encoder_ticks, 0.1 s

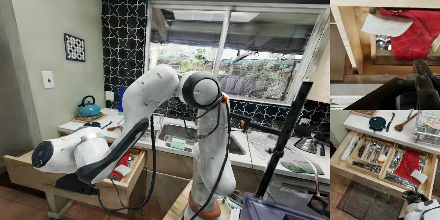R joints 39 7 7 -126 -48 110 133, 450 235 43, 35 -60 -72, 86 50 0, 0. Camera -86 472 529, 57 -77 -29, -78 -61 10
2494,2127,2124,612,1505,3303,3561,0

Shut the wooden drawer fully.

2530,2227,2139,701,1498,3234,3619,0
